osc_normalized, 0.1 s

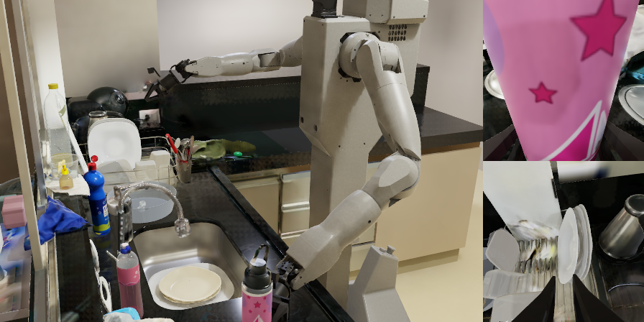R 664 -537 509, 83 3 -56, -3 -100 -9, 18. L 597 726 223, 69 72 -9, 72 -69 0, 66. Base. Camera 945 1697 1025, -29 -89 -34, -95 30 0

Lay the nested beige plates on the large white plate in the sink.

[0.000, 0.000, 0.000, 0.000, 0.000, 0.000, 0.56, -0.002, -0.028, -0.001, -0.005, -0.003, 0.000, -0.39, 0.000, 0.000, 0.000]
